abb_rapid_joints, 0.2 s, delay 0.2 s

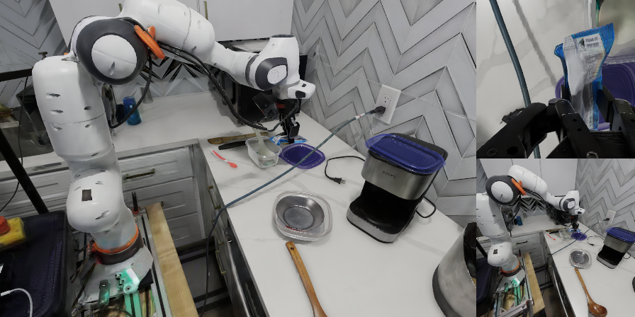R joints -3 4 9 -112 -5 126 20, 620 45 140, 16 -4 -99, 22 97 0, 33. Camera 119 -564 582, 36 74 -57, 90 -44 -2
MoveAbsJ [-3.3,4.2,8.5,-111.6,-4.6,126.4,20.1], vmax, fine, tool0;
g_MoveTo 33.0;

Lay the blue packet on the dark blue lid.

MoveAbsJ [-1.3,16.8,10.3,-100.8,-6.5,131.5,14.0], vmax, fine, tool0;
g_MoveTo 0.4;
